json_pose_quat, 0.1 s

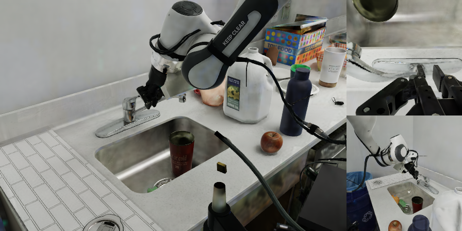R 669 42 126, 45 -12 -88, 26 97 0, 19. Camera 116 714 550, 50 -72 -47, -82 -57 0
{"arm": {"position": [0.669, 0.042, 0.126], "rotation": [0.238, 0.128, 0.962, -0.032], "gripper": 0.019}}

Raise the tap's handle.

{"arm": {"position": [0.671, 0.042, 0.125], "rotation": [0.239, 0.128, 0.962, -0.032]}}
